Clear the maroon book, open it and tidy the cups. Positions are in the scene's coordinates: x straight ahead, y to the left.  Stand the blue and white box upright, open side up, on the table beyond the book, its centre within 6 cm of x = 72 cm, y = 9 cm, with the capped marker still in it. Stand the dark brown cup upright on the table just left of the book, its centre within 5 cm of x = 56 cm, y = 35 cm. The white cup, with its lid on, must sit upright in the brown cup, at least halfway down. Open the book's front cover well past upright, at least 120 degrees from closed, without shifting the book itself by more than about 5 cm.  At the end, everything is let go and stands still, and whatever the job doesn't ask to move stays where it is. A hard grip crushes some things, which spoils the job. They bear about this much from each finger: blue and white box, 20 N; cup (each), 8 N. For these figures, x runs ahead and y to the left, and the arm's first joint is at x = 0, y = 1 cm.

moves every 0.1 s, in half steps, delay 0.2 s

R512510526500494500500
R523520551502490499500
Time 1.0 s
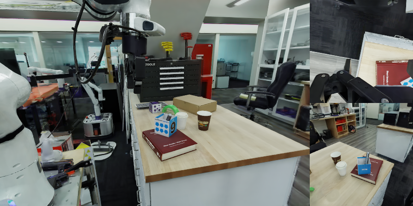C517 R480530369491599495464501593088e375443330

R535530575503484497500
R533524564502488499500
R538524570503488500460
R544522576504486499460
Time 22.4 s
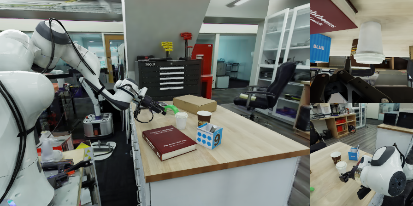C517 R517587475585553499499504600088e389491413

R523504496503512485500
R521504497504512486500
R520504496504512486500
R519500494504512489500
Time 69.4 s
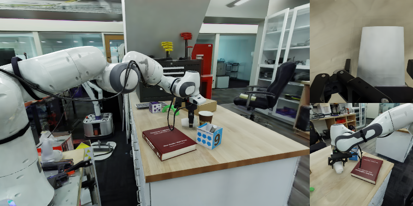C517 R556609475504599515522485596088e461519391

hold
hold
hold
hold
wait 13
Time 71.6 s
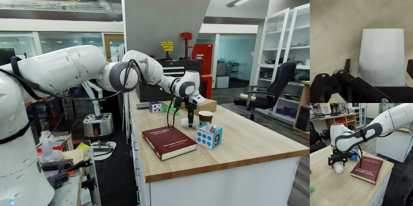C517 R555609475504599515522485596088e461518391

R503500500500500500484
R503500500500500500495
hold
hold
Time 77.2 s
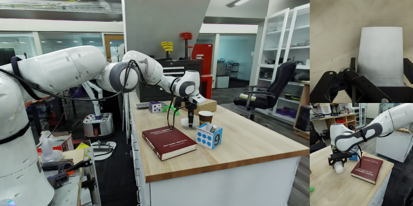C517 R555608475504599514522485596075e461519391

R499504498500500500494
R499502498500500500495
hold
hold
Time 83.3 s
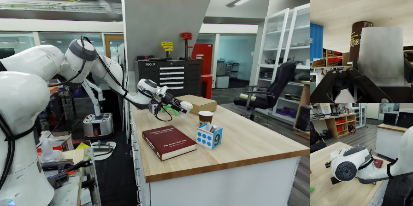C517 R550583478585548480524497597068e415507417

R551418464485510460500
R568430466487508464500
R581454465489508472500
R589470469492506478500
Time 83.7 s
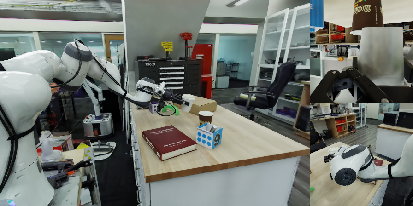C517 R555570475592530475526500596068e412510418

R567480480495504485500
R562484484497504487500
R553486489497502490500
R550484491497502490500
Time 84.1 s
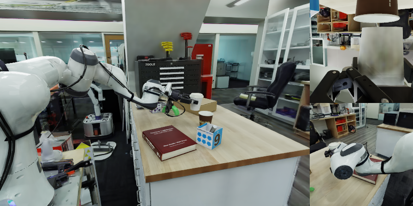C517 R567568469594521472528501596068e418516418

R537484494498502491500
R536484496498502491500
R530484498498502491500
R529482497498502491500e532506488
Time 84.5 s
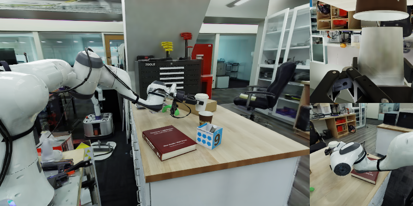C517 R574568467594519472529501596068e424519416

R526482496498504491500e532502488
R523484493499504493500
R519486494500504497500
R517486496
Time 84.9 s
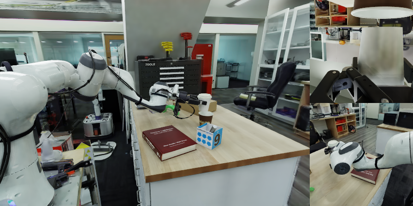C517 R578568467595516472528501596068e428521415

R516488494500504497500
R510490497
R506490498
R502490499
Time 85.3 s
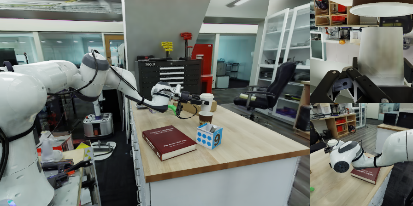C517 R581567466595516472528501596068e430521414

R500490500
R499490498
R500490500
R500494500
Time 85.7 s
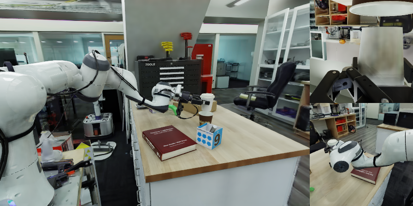C517 R581567466595515472528501596068e431521413

hold
hold
hold
hold
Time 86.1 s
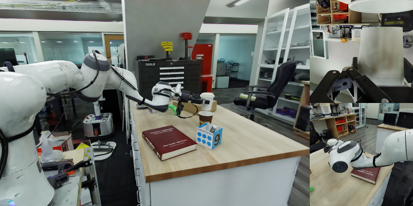C517 R581566466595514471529500596068e432522413

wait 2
R497526500
R496546501
R496554501
R498554501
R501548502
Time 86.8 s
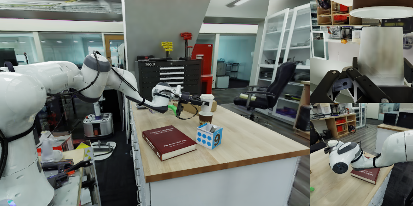C517 R581569466594515471530501596068e432523413

R504540502
R505532503e525520486
R505526503e525514486
R505518503
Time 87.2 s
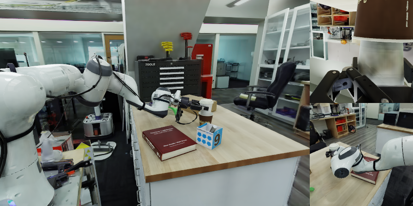C517 R580577465594515470530502596068e434527412

R504514502
R501514502
R498518501
R496520501
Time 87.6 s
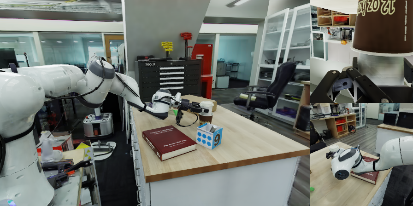C517 R581580465594515470530502596068e436528411

R498516501502500496508
R500512500502500496508e510504494
R500508500502500496507e510502494
R501506502
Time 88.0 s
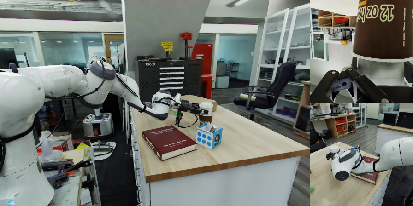C517 R580581466594515470530502595073e436529410

hold
hold
hold
hold
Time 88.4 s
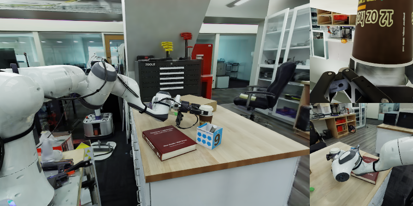C517 R581582466595513471530501596077e438530410

hold
hold
R499502496500500503511
R499502496498500501511
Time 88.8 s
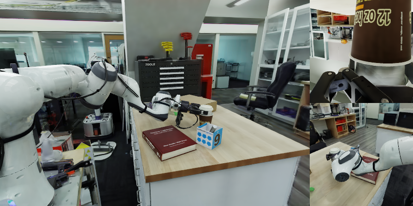C517 R581582466595513471530500596077e438529410

R499500496498500501509
hold
R499502496
hold
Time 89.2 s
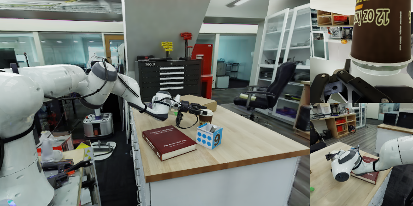C517 R581582466595514471530500595088e438529410

hold
hold
R497500503
R498500504
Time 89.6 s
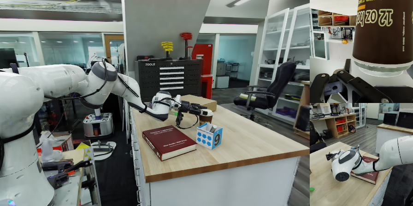C517 R581582465594514470530500595088e438529410

hold
hold
hold
hold
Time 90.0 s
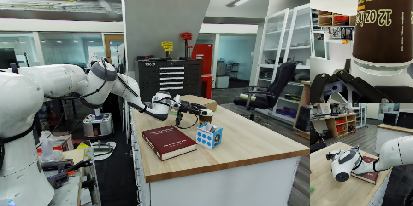C517 R580582465594514470530501595088e437528410

R481486503502498509500
R461470507506496519500
R437464509508496528500
R416466509509498535500
R410494506508500538500
R418518502508500538500
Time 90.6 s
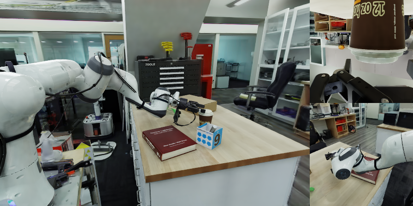C517 R577579468594521474527500596088e433521412

R434534496507500533500
R460530487505502525500
R474526485504502520500
R481522487504502517500
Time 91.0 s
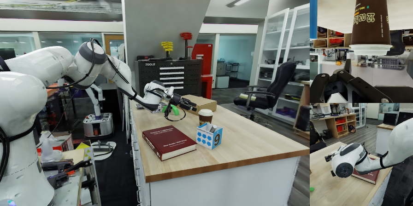C517 R565580472590536477524501597088e426509414

R482518492506504516500
R485514492505504515500
R488512495503504513500
R491510492505504512500
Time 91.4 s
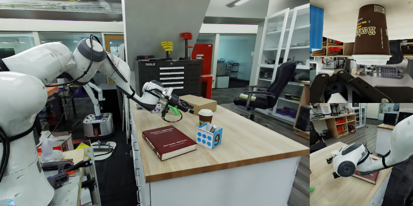C517 R561584472588543478523501597088e425505414

R494512492505504512500
R494512492505504512500
R499508490503504510500
R504504489504504507500
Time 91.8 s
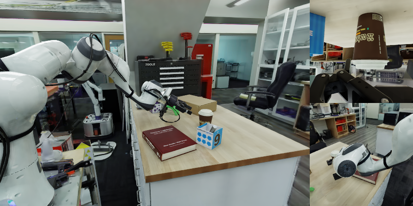C517 R558586473586547479523501597088e425504414

R508500488502504506500
R511500485501504504500
R511500485501504504500
R510500487503504503500
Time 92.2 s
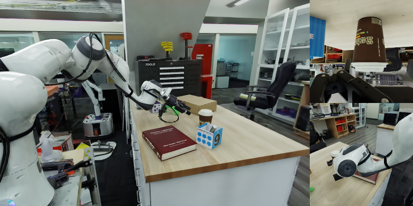C517 R556586473585548480523501597088e424503414

R509500489
R508498494
R503498497
hold
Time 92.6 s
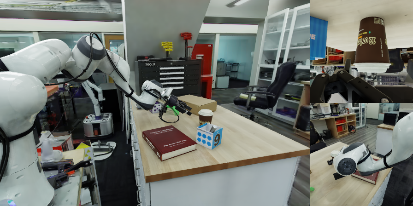C517 R557586472584550479524501597088e425503413

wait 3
R525514502
R551530501
R557532502
R572542501
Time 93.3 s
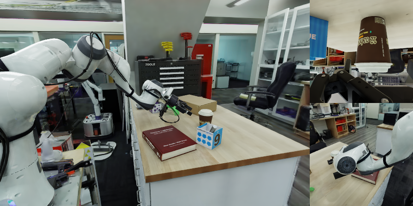C517 R558587471584551479525500597088e426503413

R575546502
R570546506
R563544506
R554538511
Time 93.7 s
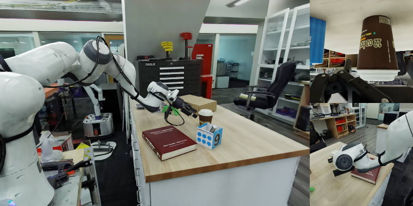C517 R566590468583552478526501597088e433507411

R546534514
R537530516
R530526514
R523524509
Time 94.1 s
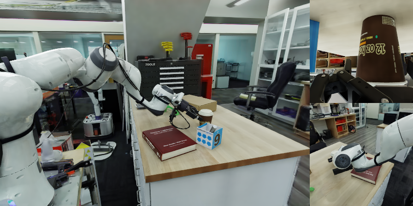C517 R573594467583551478525500597088e439514409

R521522506
R520522502
R520522499
R517520501
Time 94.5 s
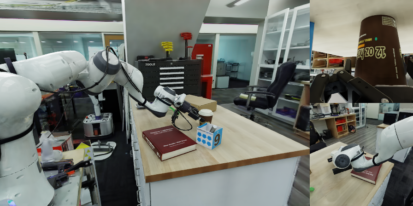C517 R576596467583551479525500597088e441517408

R512518505
R509516511
R506516510
R506516510
